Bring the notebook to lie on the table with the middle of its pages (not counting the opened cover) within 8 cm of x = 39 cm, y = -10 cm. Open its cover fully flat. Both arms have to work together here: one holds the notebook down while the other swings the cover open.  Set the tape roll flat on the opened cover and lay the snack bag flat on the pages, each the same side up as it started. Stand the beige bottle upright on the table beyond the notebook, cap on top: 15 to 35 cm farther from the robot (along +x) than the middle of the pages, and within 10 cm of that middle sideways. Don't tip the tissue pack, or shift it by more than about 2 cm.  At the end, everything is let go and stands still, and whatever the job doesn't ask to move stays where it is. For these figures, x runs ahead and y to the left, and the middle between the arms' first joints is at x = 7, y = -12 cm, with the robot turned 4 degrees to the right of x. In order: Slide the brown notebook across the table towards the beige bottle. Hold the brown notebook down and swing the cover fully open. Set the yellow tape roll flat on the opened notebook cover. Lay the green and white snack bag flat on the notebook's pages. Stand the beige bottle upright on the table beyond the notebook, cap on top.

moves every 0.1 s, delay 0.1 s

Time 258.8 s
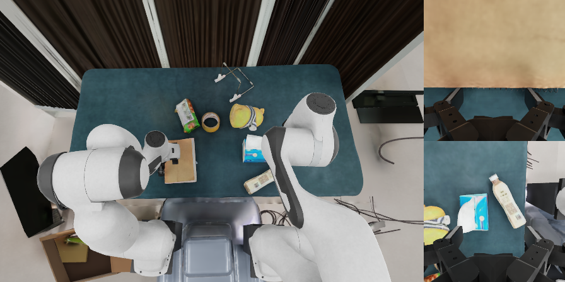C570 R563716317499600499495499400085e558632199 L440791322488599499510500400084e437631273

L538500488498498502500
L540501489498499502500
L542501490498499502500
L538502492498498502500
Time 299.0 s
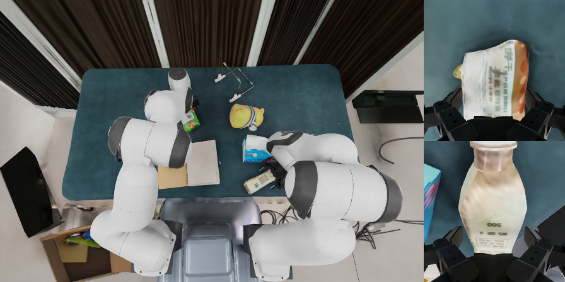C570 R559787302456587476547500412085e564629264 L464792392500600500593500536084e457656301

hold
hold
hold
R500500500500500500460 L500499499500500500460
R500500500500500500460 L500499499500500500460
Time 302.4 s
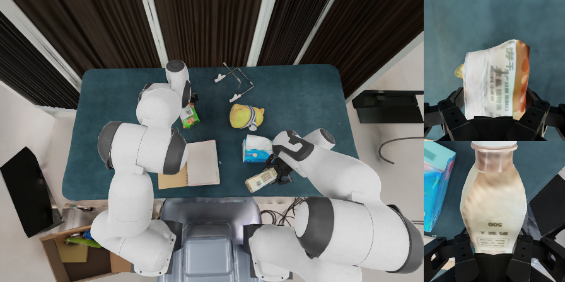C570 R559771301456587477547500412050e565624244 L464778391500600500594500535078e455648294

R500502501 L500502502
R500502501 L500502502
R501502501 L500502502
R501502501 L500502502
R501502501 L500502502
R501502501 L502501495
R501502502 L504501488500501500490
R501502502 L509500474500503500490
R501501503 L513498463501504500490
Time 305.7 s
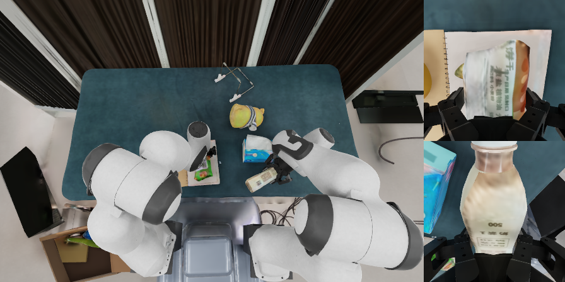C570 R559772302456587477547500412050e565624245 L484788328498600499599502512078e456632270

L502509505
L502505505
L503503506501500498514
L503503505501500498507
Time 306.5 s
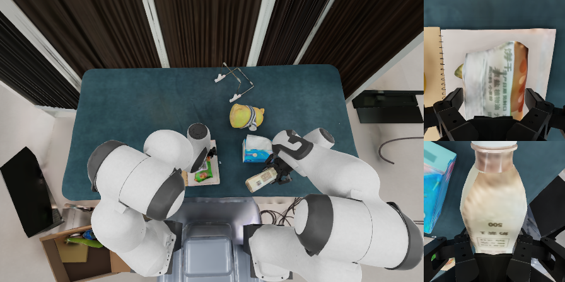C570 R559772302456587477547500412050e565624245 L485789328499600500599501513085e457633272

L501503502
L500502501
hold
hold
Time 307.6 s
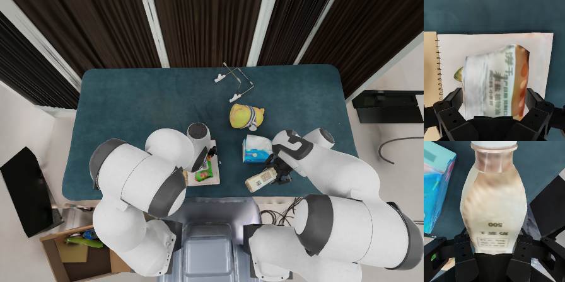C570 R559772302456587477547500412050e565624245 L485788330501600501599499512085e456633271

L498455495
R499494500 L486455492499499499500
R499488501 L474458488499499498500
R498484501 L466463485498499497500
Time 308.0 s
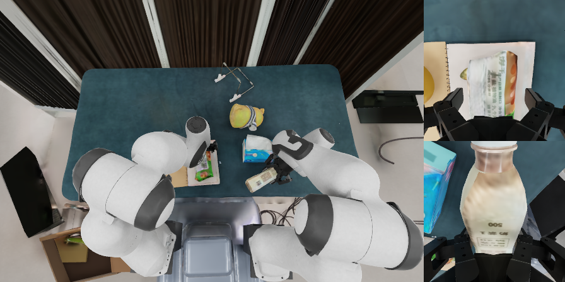C570 R559772302456587477547500412050e565624245 L485777333503600502599497512085e450629264

R497475502501500499490 L456469482498500496500
R496468502 L450473481498501494500
R496462500500500498490 L447478480498501493500
R497466498 L459483479498500493500
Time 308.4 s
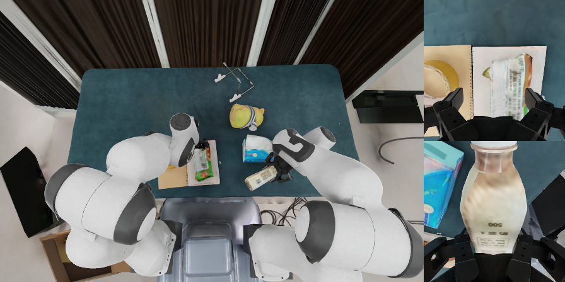C570 R558767304456587479547502412050e565624240 L472771332507600503599493512085e441626257

R492467504501500493490 L462484479498500493500
R487469510502500489490 L463484478497501492500
R482469515503500485490 L459483479497501491500
R485474512503500487490 L467485480497501492500
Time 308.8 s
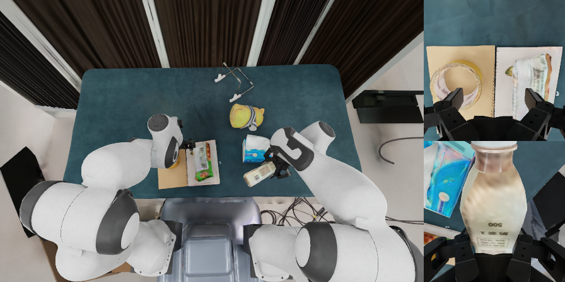C570 R554759307461590481547502412050e563624231 L459768331512599503598488513085e434624250

R485476515505500486490 L467485480498501491500
R486477519506501485490 L468485479498501490500
R485477523507501483490 L464485479498501489500
R489481519505501486490 L472487480497501491500
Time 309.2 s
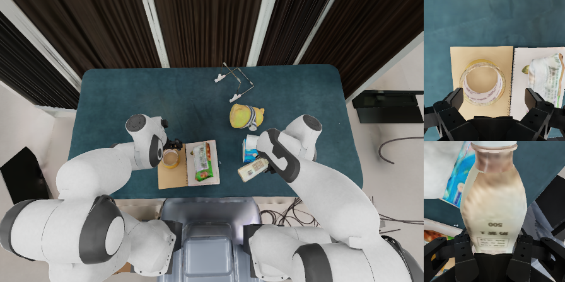C570 R548755312471594485548501412050e561624226 L449765330517598503598483513085e428624245

R488482521506501486490 L472486480498501490500
R488483524507501485490 L471486480498502490500
R486483529508502483490 L466486480498502489500
R488484524506501486490 L474488482498502491500
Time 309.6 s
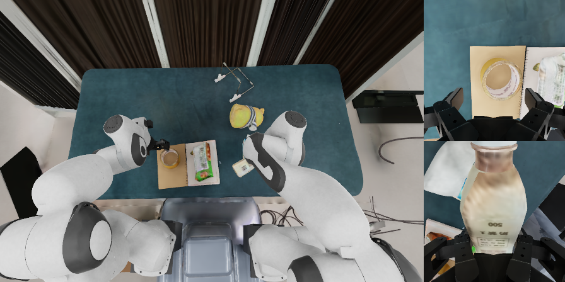C570 R542751317484598492548501412050e558624223 L435762327525597503596475513085e422625238

R486486526506501486490 L473487483498502490500
R486488528507501485490 L471486485498502490500
R484490532508502483490 L465485485497503490500
R487493528506502486490 L473487487498503492500
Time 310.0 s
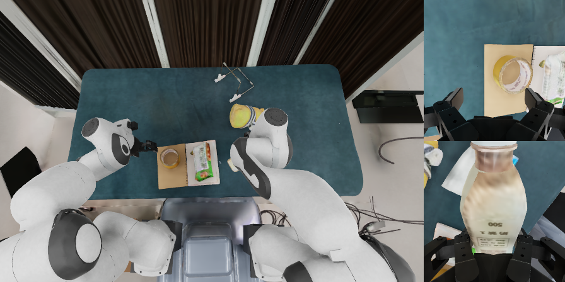C570 R537748323496600499549501413050e556624223 L424759325532595504594467514085e419625233

R483495533507498485490 L486490488498503494500
R481496539509495483490 L499494489497503496500
R487496535507496486490 L506497488497503497500
R483497536508492487490 L508498488497503498500
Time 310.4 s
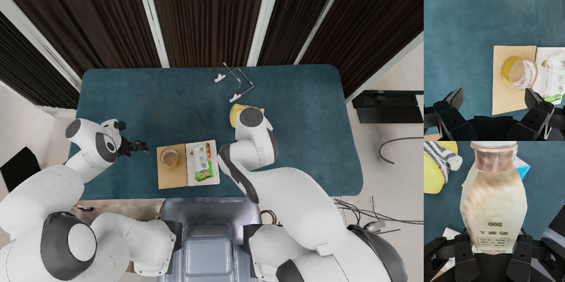C570 R530747329510599507553500415050e553624227 L419757325535593505592464514085e417626231

R483497538509489486490 L508498488497503498500
R481496542511486485490 L508498488497503498500
R476496543512485484490 L507498491497502498500
R474496544513484485490 L505498494
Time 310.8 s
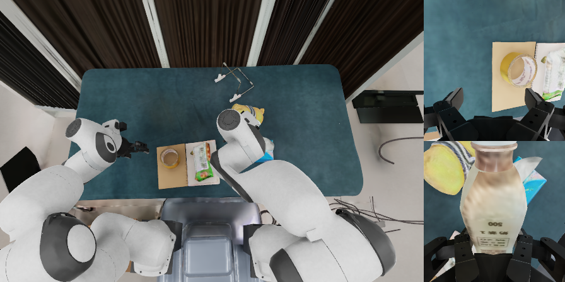C570 R524747336522596518564499423050e550624234 L420757323536593502592464512085e417626230

R473496545514483486490 L504499496
R473496546515483487490 L502500498
R473495546515483488490 L502500499
R472495546516483489490
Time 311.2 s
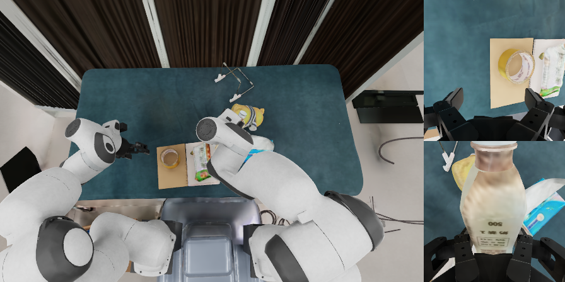C570 R517748344530590533576498435050e549625241 L420757322537593501592463511085e416626229

R471494547517483490490
R471494547518483491490
R471494547518483492490
R472497547519484492490
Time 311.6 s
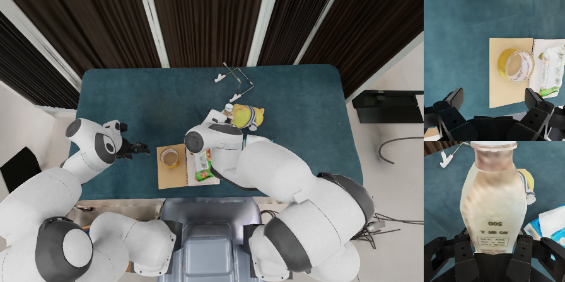C570 R509748353530580552587499452050e549626251 L421757322538593501592463512085e416626229

R472499548520484492490
R470506548521484493490
R467512547521484494490
R467518547521484496490
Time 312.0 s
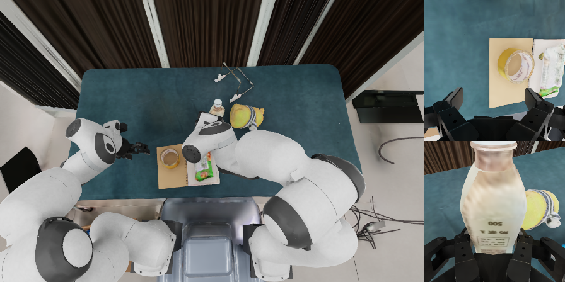C570 R501750362524568570595498469050e549629262 L421757322538593501592463512085e416626229

R467523547521484497490
R476516539516489499490
R482520532512493500490
R487522527509496501490
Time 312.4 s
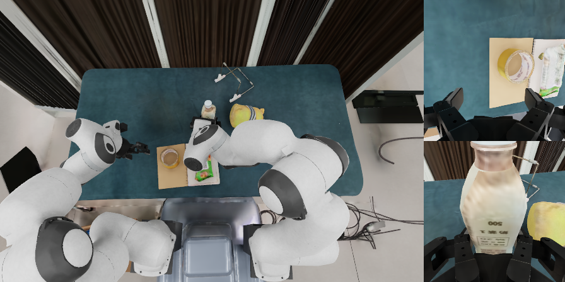C570 R494760369515556581599498484050e548636277 L421757322538593501592463512085e416626229

R490518524509498501490
R492515521508499501490
R493509519507499502490
R493503518507499502490
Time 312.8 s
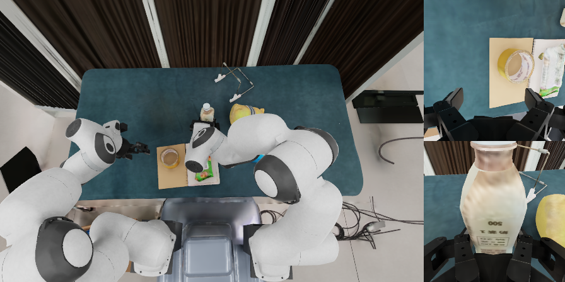C570 R492767371514554583599497485050e547641283 L421757322537593501592463512085e416626229

R495503516505499502490
R496503515505500502490
R496502514504500502490
R496502514504500502490
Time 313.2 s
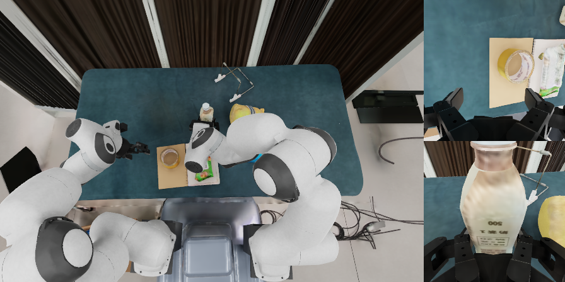C570 R492767372513553584599498486050e547642284 L421757322537593501592463512085e416626229

R496502514504500502535
R496502514504500502535
R496502512504500502535
R498503508502500501528
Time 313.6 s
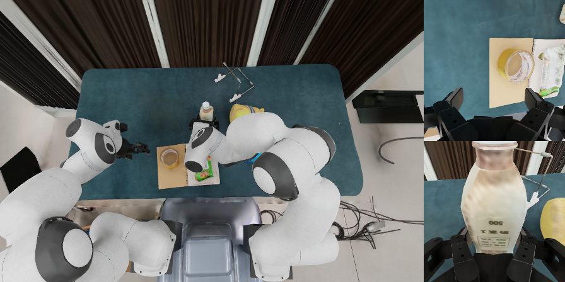C570 R491767374513550585599499486065e547643286 L421757322537593501592463512085e416626229

R498502503501500500519
R499500499500500500511
R500498498
R501497498
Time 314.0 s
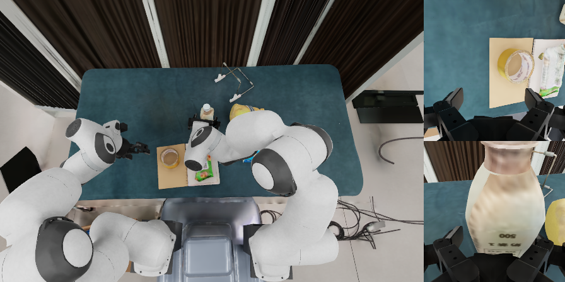C570 R491768376513550586599500485085e546644287 L421757322537593501592463512085e416626229

R501497498
R501497498
R501497498
R502497498
R502497498
R502497498
R501494492
R500491486
R497485473
R496481464
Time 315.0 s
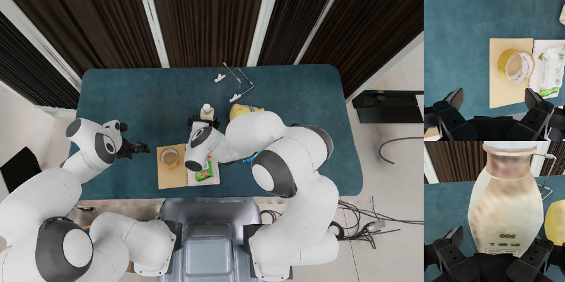C570 R490766374512549586599500486085e546642285 L421757322537593501592463512085e416626229

R497480461
R499480463
R502483468
R503486473
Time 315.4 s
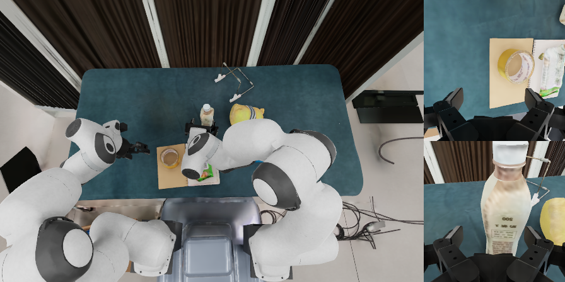C570 R488761365511549586599500487085e545638278 L421757322537593501592463512085e416626229

R503490478
R503493481
R502495483
R502496484
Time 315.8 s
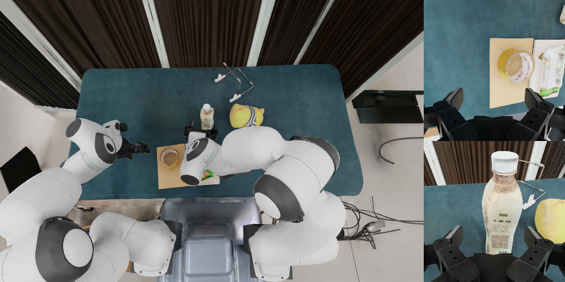C570 R488758361512548587599500487085e545635273 L421757322537593501592463512085e416626229

R501496485
R501496485
R501497486
R501499489
